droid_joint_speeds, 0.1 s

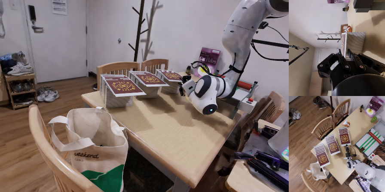R joints 10 34 5 -138 -131 92 84, 595 -52 143, 82 -57 3, 2 -1 -100, 31. Camera 152 821 439, 58 -70 -42, -71 -68 15

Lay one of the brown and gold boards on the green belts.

[0.00, -0.02, -0.01, -0.03, -0.04, 0.00, -0.02, 0.65]
